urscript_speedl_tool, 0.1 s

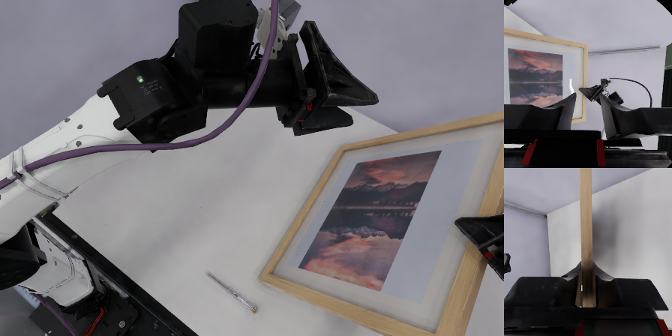R 305 432 129, 6 62 78, 68 55 -48, 17. L 130 333 260, 95 21 22, 24 -96 -13, 55. Camera 756, 0 89 45, 100 0 0

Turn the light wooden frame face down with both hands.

speedl(in_tool([-0.002, 0.006, 0.002, 0.00, 0.00, 0.00]), a=5) # right
rq_move(255) # right
speedl(in_tool([0.003, -0.002, -0.003, 0.00, 0.00, 0.00]), a=5) # left
rq_move(93) # left
